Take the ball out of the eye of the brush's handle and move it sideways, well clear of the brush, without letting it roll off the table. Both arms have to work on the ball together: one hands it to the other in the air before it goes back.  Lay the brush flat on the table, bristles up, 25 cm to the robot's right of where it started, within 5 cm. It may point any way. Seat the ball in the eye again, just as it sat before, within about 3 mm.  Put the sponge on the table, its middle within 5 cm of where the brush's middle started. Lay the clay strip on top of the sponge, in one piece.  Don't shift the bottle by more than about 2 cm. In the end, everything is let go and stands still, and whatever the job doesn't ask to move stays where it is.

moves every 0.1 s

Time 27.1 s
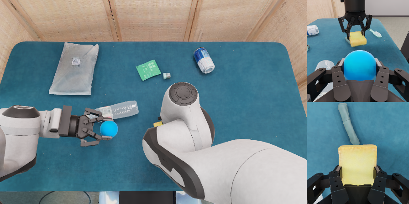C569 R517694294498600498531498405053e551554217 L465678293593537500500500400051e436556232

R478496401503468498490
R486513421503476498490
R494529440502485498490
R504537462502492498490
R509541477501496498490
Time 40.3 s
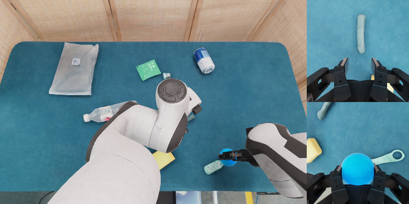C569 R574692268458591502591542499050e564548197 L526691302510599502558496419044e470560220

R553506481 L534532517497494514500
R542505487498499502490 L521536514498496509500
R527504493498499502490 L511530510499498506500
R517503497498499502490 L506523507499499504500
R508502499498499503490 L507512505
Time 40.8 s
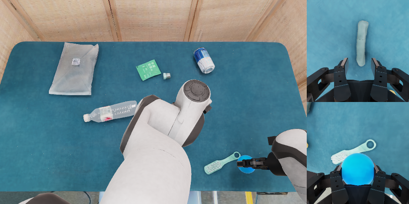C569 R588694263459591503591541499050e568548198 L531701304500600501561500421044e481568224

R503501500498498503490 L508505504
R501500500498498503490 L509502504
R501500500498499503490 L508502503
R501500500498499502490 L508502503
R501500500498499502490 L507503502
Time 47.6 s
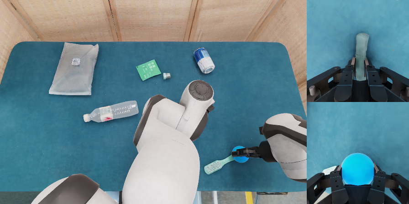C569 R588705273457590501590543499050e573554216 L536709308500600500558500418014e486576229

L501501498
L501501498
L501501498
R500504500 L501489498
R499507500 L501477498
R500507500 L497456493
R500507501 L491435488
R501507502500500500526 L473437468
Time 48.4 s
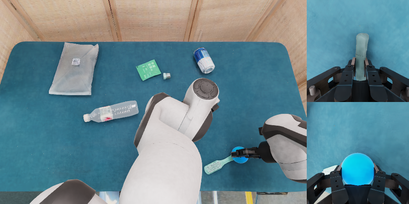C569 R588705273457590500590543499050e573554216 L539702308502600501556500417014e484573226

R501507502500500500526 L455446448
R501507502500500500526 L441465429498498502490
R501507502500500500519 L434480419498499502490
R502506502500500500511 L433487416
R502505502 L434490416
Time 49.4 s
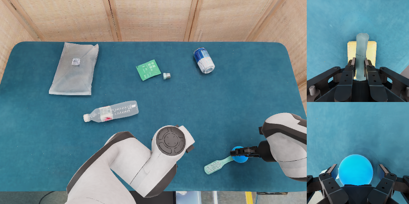C569 R589706274457590501590543499077e573555217 L512698272500600501556501417014e460553210

R519457498 L488515486
R521448495 L491510490
R520443493 L492505491
R515449491 L492502492
R510458490497501501500 L492500493
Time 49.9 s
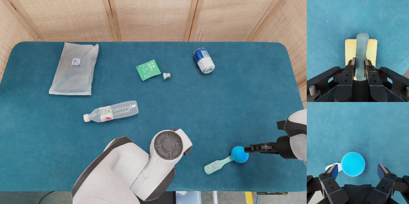C569 R598692276457590503590543501077e573551209 L512701271500600501557501418014e463554211

R504472489496501501500 L492500493
R500483489496501501500 L492500492
R497490489495500501500 L493502493
R497492488495500501500 L495504494
R497493489495500501500 L497503496499501499528
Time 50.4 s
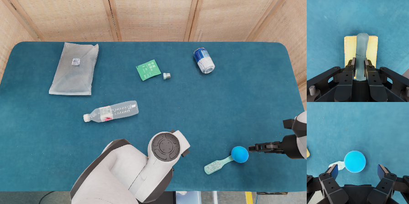C569 R599688276457590503590543500077e572550205 L510703269500600501557501418014e463554211

R498493489496500500500 L499502497499501500528
R498493492497500500500 L499502498499500500528
R498493495 L499501499500500500519
R498495497 L499501499500500500510
R498498498
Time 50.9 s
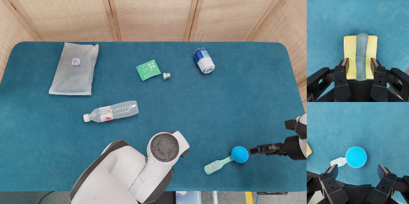C569 R599686273456590500590544499077e571550203 L510703269500600500556500417042e463554211

R497500499
R497502499
R498502499
hold
hold
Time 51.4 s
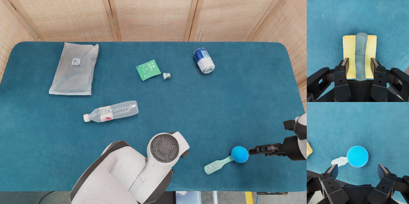C569 R598686273456590500590544499077e571550203 L510703269500600500556500417042e463554211

R502501501
hold
hold
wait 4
L499487499
L497475497
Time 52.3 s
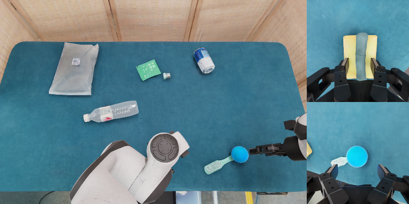C569 R598686273456590500590544499077e571550203 L510703269500600501555501417042e461553210

L497457497
L497442494
L499440493498498499500
L500444494497497499500
L499458493497497500500
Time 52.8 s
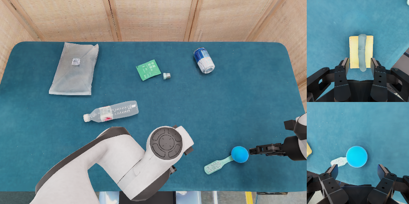C569 R598686273456590500590544499077e571550203 L510686270501600501554500416042e447549207

L498472495498497501500
L497484496499497502500
L496492498499498503500
L496495498499498503500
L496496498499498503500
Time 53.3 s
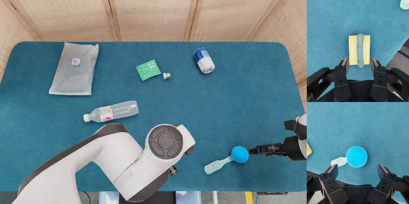C569 R598686273456590500590544499077e571550203 L511682269502600501554500416042e441548206

L496496499499498502500
L496496499499497502500
L498496499499498502500
L499496499
L501497499
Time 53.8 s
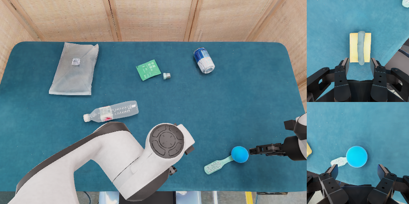C569 R598686273456590500590544499077e571550203 L509681269500600500556500417042e440548206

L501498500
hold
hold
hold
hold
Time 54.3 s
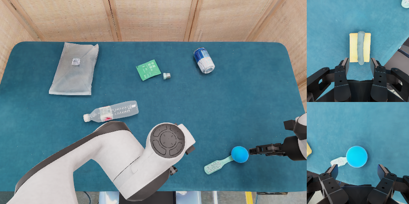C569 R598686273456590500590544499077e571550203 L510680269500600500556500417042e440548206

hold
hold
hold
hold
hold
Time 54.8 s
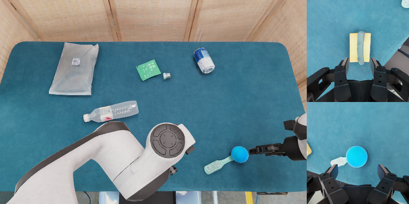C569 R598686273457590500590543499077e571550203 L510680269500600500556500417042e440548206

hold
hold
hold
hold
hold
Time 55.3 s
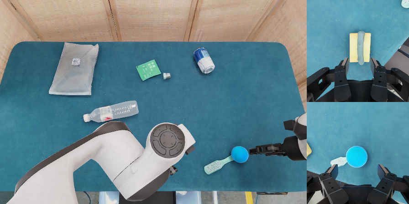C569 R598686273457590500590543499077e571550203 L510680269500600500556500417042e440548206

done
